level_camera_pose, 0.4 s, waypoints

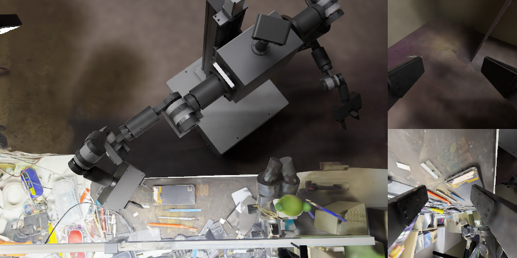R -181 1120 -47, 55 77 -33, 54 -2 84, 62. L 873 1618 340, 45 65 -62, -81 1 -58, 86. Base. Head -52 25. Camera 1181, 0 98 18, 100 0 0
R455780238555577467554498584062 L718904335545565438419501442086 B500500500 E500500

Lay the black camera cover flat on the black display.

R441780237522583449592499539044
